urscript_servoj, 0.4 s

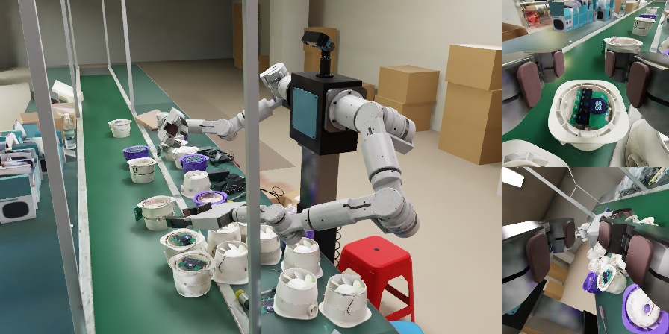R joints 149 -72 -48 -31 61 126 -36, 550 -224 361, 0 100 0, 51 0 -86, 44. L joints -116 -36 157 -99 14 -12 -58, 645 145 178, 51 -80 -32, -85 -53 -3, 70. Camera 901 1618 908, -32 -88 -34, -94 34 0
servoj([2.5957, -1.2559, -0.8320, -0.5339, 1.0618, 2.2028, -0.6260]) # right
rq_move(143) # right
servoj([-2.0209, -0.6302, 2.7478, -1.7333, 0.2400, -0.2065, -1.0161]) # left
rq_move(79) # left

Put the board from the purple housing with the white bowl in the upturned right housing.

rq_move(138) # right
rq_move(80) # left
